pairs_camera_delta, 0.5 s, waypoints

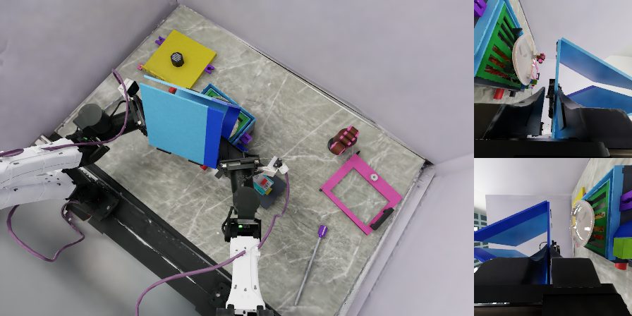R -33 -43 686, -11 -95 28, 2 28 96, 5. L -184 -111 719, 92 -37 14, 3 -30 -95, 26. Camera 883, 0 -25 -97

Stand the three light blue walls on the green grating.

R: position x=+0 y=-1 z=-4 rotation rx=+0.9 ry=-0.1 rz=-0.1 grip=-5 | L: position x=+16 y=-5 z=-18 rotation rx=+2.4 ry=+1.7 rz=-1.1 grip=-1
